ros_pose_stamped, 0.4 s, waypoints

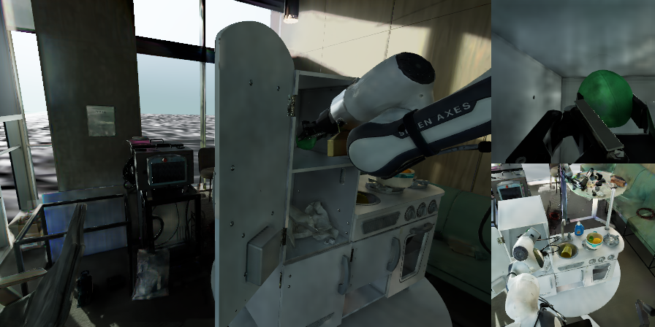R 605 15 667, 89 -15 -44, 17 99 -1, 53. Camera 60 506 743, 86 -45 -22, -46 -89 3
pose: {position: {x: 0.6055, y: 0.0151, z: 0.6671}, orientation: {x: 0.067, y: 0.844, z: -0.049, w: 0.529}}
gripper: {position: 0.0529}

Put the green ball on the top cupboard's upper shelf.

pose: {position: {x: 0.6764, y: 0.0035, z: 0.6586}, orientation: {x: 0.079, y: 0.845, z: -0.046, w: 0.527}}
gripper: {position: 0.0128}
